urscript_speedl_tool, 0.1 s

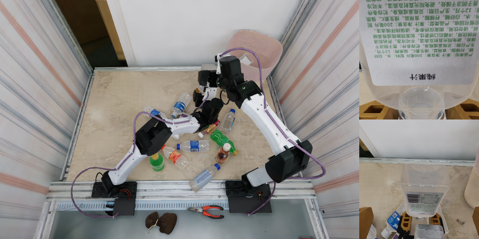R 138 630 579, -22 53 82, 97 13 18, 92. L 104 791 620, -18 8 98, 97 19 16, 38. Camera 962, -1 87 49, 100 1 0

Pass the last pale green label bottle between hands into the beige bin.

speedl(in_tool([-0.022, -0.008, 0.012, 0.00, 0.00, 0.00]), a=5) # right
rq_move(0) # right
speedl(in_tool([-0.003, 0.000, 0.000, 0.00, 0.00, 0.00]), a=5) # left
rq_move(161) # left
